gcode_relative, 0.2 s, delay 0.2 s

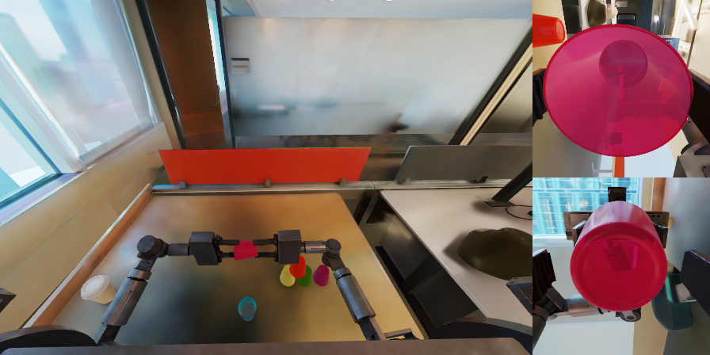R 443 29 312, 1 100 -5, 0 -5 -100, 78. L 448 108 308, 0 -100 -1, -1 -1 100, 77. Base. Camera 55 0 933, 82 -1 -58, -2 -100 0

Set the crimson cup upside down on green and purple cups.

T1 G91 G1 X0.4 Y2.1 Z-1.0 A-0.2 B0.1 C0.0 S51.3
T2 G91 G1 X0.5 Y0.3 Z0.9 A-0.1 B0.1 C0.1 S70.3
